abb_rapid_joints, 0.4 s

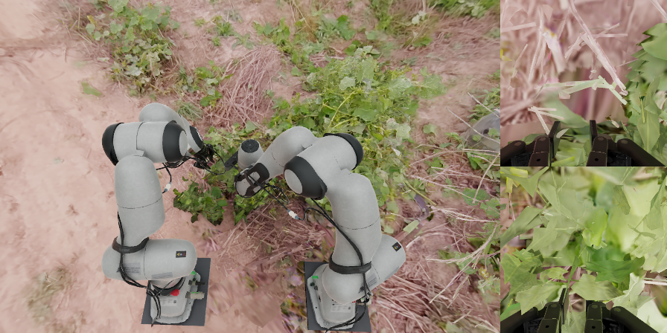R joints 32 38 5 -123 -7 163 -10, 449 49 67, 4 5 -100, 79 -62 0, 23. L joints 4 39 -7 -118 -34 151 -32, 553 233 62, -3 -33 -94, 88 -45 13, 37. Camera -151 31 1277, 50 0 -87, 3 -100 2
T_ROB_R: MoveAbsJ [31.8,37.6,4.8,-122.9,-6.8,162.9,-9.9], vmax, fine, tool0;
T_ROB_R: g_MoveTo 23.3;
T_ROB_L: MoveAbsJ [4.1,39.2,-6.6,-118.3,-33.9,151.0,-31.8], vmax, fine, tool0;
T_ROB_L: g_MoveTo 37.0;

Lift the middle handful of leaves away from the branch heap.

T_ROB_R: MoveAbsJ [29.8,38.0,6.4,-123.9,-7.1,167.3,-12.6], vmax, fine, tool0;
T_ROB_R: g_MoveTo 22.4;
T_ROB_L: MoveAbsJ [3.5,37.9,-7.6,-120.3,-34.4,152.2,-32.7], vmax, fine, tool0;
T_ROB_L: g_MoveTo 37.3;
